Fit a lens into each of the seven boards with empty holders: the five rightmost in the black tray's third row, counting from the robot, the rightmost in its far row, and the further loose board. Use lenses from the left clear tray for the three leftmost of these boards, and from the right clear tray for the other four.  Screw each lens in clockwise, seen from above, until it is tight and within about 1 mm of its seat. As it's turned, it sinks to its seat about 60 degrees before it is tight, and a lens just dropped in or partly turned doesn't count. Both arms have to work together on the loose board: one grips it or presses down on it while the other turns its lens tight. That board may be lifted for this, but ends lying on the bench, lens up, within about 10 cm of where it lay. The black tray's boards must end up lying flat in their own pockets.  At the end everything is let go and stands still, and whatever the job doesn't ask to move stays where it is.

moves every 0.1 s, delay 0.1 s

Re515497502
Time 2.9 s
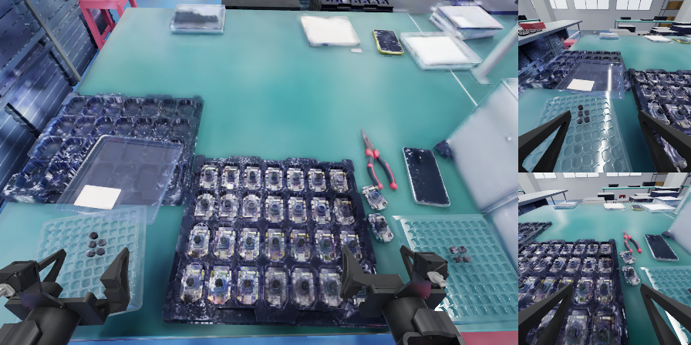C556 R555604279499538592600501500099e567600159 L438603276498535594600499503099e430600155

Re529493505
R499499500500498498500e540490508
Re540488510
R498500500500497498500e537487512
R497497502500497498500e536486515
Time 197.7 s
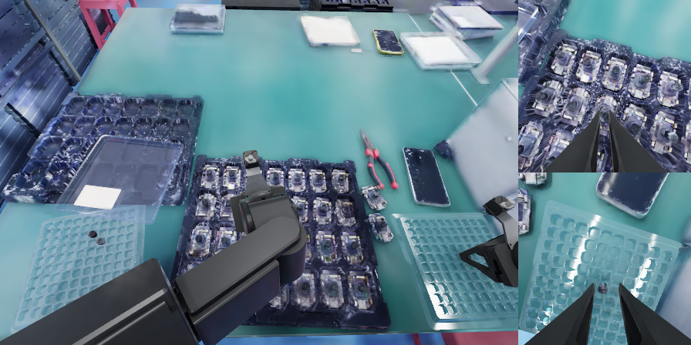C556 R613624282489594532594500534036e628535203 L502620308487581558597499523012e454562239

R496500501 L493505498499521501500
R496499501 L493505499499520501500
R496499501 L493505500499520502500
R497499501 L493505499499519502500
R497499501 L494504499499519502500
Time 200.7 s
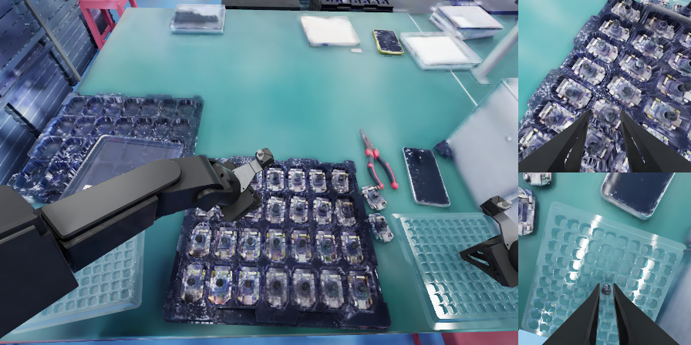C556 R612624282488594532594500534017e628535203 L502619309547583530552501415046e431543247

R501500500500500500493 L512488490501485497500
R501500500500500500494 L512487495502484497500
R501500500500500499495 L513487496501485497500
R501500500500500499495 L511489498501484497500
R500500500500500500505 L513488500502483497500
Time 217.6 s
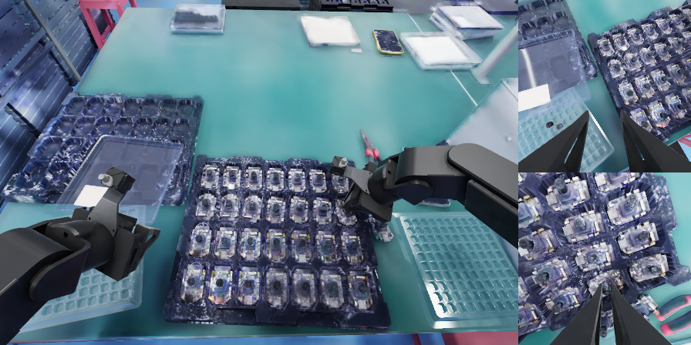C556 R553620306471595515542498591012e595539239 L456602285524581553591500459046e384542220

R494508490499518502500
R495508490499518502500
R496508490499517502500
R497508489498517502500
R497509489498518502500
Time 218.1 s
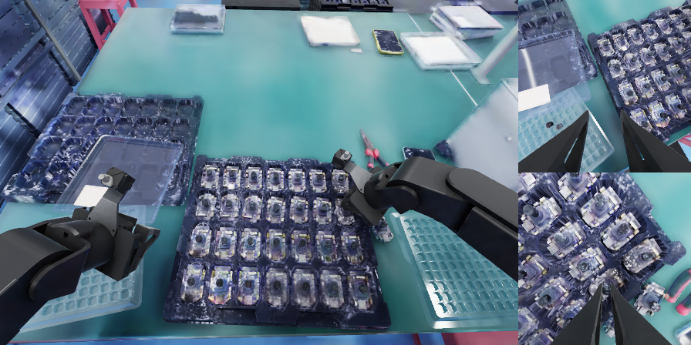C556 R553620307478594526570497571012e600544233 L456602285524581553591500459046e384542220

R497509489498518502500
R496510488498517502500
R496510488498517502500
R495509489498517502500
R495509490497518501500
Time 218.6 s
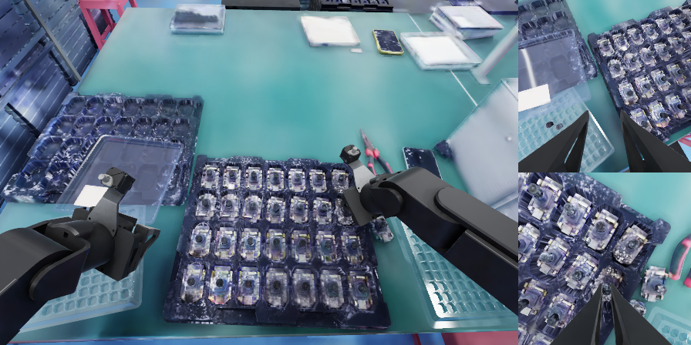C556 R553620307486593534590498542012e601549230 L456602285524581553591500459046e384542220

R494509491497518501500
R494509492498518502500
R495508493498518502500
R495508494497518502500
R495508495497518501500
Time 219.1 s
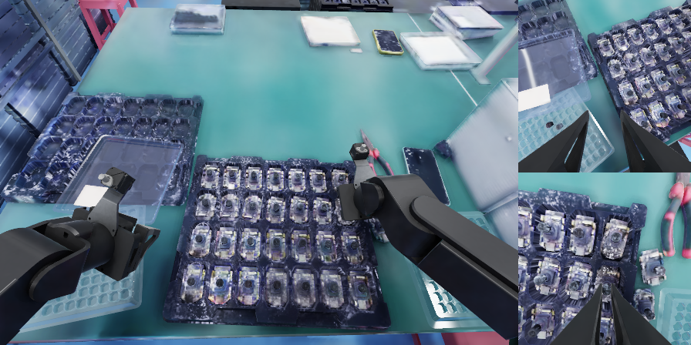C556 R554620307498593537600499508012e597554230 L456602285524581553591500459046e384542220

R495508496498518501500
R494508496498518502500
R495509497498518502500
R496508498498518501500
R496507497498518501500
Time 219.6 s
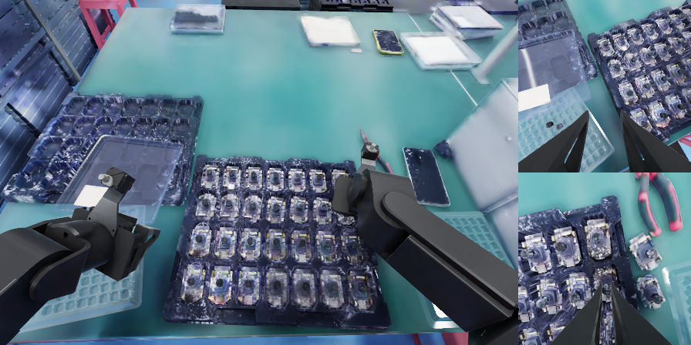C556 R554620307510593534596499473012e590558232 L456602285524581553591500459046e384542220

R498506495499518502500
R500505494499517502500
R500504494498512502500
R499504496498505501500
R500504497
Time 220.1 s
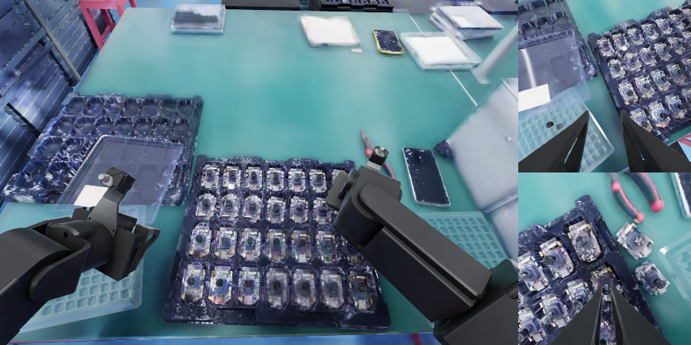C556 R555620306518593531587500450012e584561234 L456602285524581553591500459046e384542220

R499503498
R499503498
R499503498
R499503498
R499503498
R499503498
R500497501499500501536
R501492505499500501536
R504489505500496500525
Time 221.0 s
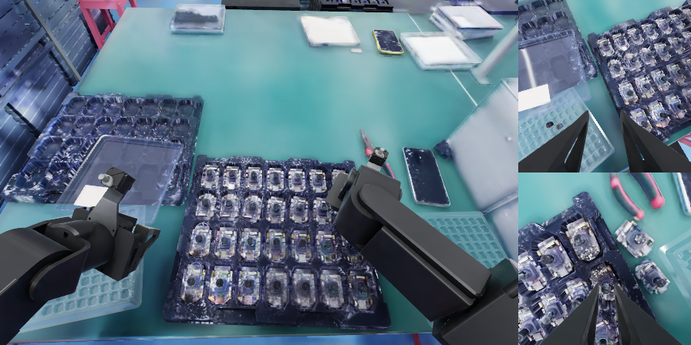C556 R555621306518594529586499449031e584561234 L456602285524581553591500459046e384542220

R506488504501492500506
R509488503502486500500
R515487503502483499500
R514490502501482499500
R507492503501482500500
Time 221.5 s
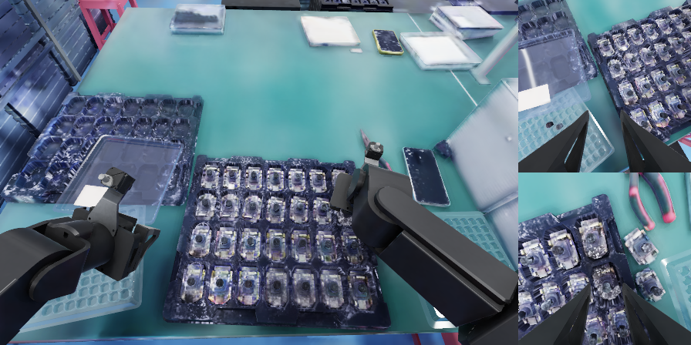C556 R555619307510594532595500470046e589558232 L456602285524581553591500459046e384542220

R505491505501482500500
R507491505501482500500
R510490505501482499500
R511491505501483499500
R510491506501483499500
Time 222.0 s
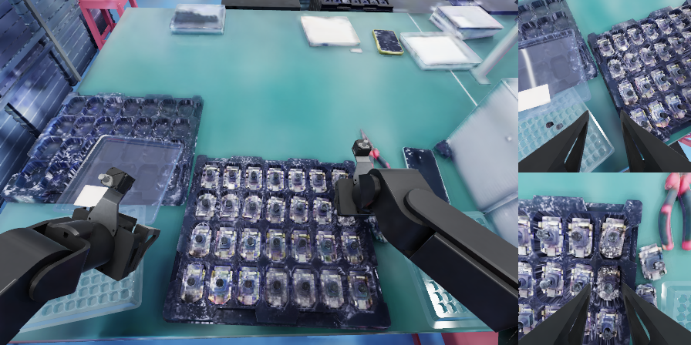C556 R553618307497594533600501506046e596554231 L456602285524581553591500459046e384542220

R511492506501483499500
R514492506501484499500
R516493506501484499500
R515494506501484499500
R515494505501485499500
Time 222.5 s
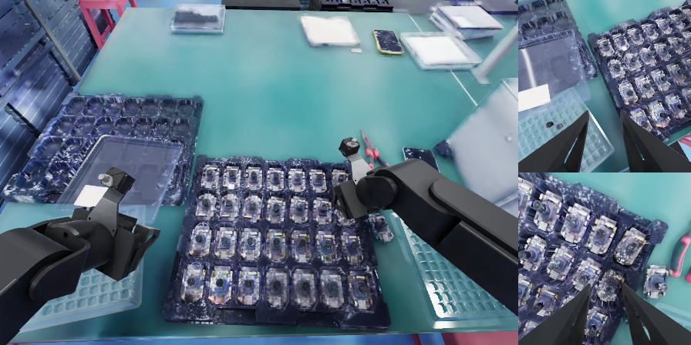C556 R551617308485594530591501541046e599548231 L456602285524581553591500459046e384542220

R515494504501485499500
R516495504501484498500
R516495505501484498500
R516494505501485498500
R515495505501485498500
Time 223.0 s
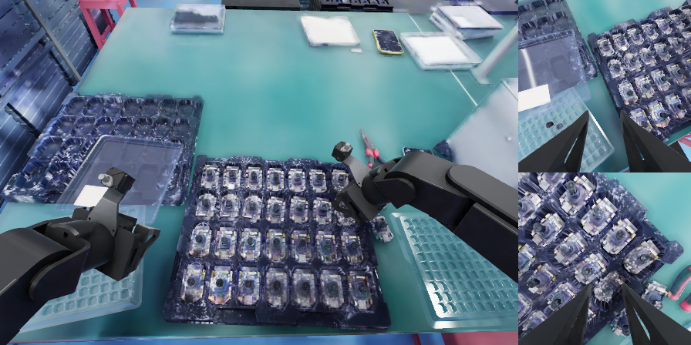C556 R551617308475594524572502570046e600543234 L456602285524581553591500459046e384542220

R512496505501484498500
R511499504501484498500
R504502503501483499500
R499503502500486500500
R500503502500491499500
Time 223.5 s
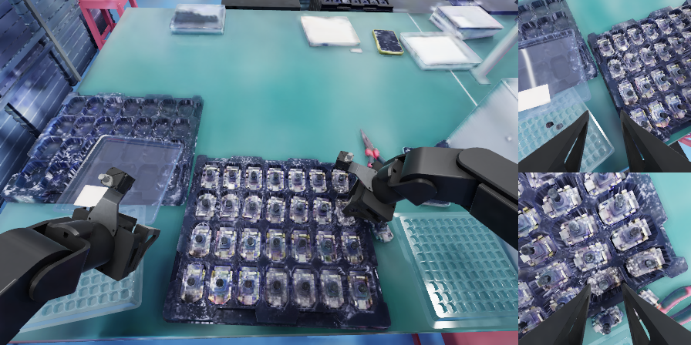C556 R553619306469594515546501589046e597539238 L456602285524581553591500459046e384542220

R501501503501493499500
R500500502501492500500
R500498503501495500500
R500498505501499499496
R501499505
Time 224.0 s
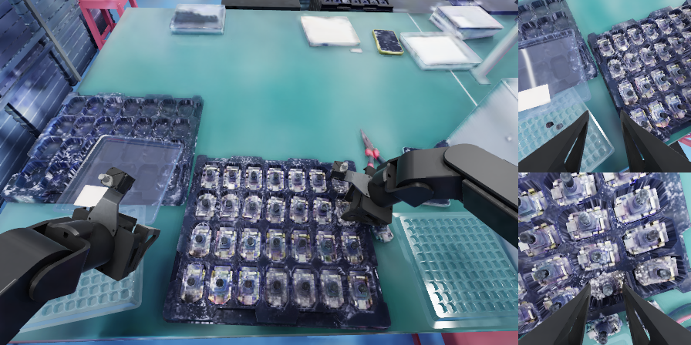C556 R553622305468594511534501594046e592538241 L456602285524581553591500459046e384542220

R500499504
R499497504
R500496503
R500496503
R500496503
R500496503
R500496503
R500496503
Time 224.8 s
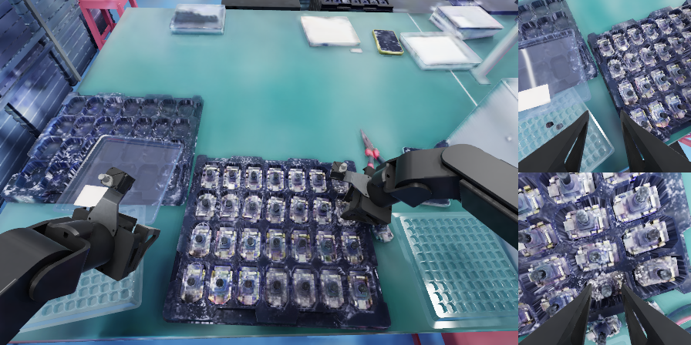C556 R553623306468594511534500594042e592538241 L456602285524581553591500459046e384542220

R500498501
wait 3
R499499500
R497499499
R498499499500500501495
R497499499500499501495
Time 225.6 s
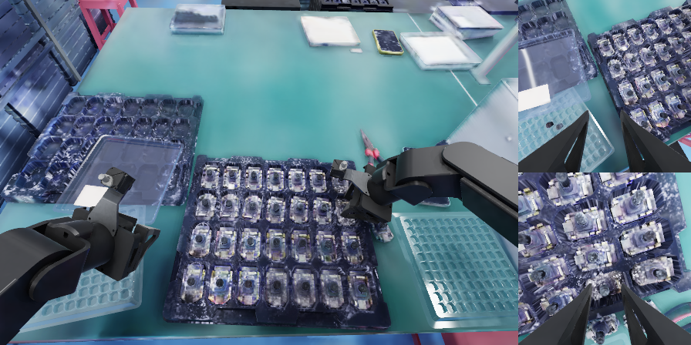C556 R553622306469594512534500594041e592538241 L456602285524581553591500459046e384542220

R499500499500500500490
R500500500500500500490
R499500499500500501490
R500500499500500500490
R500500499500500500490
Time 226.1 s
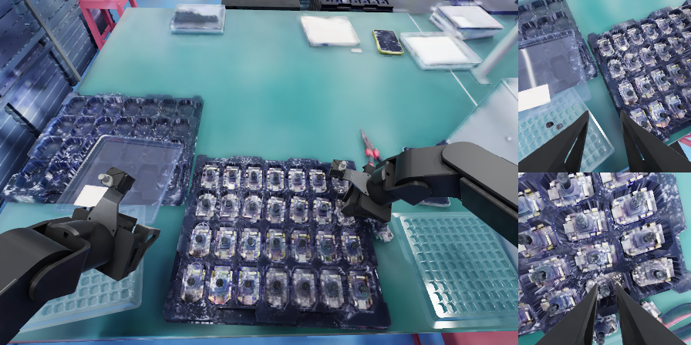C556 R553622306469594512534500594024e592538241 L456602285524581553591500459046e384542220

R500500499500500501490
R500500499500500501492
R501501500500500500493
R501501500500500500494
R501501500500500500495
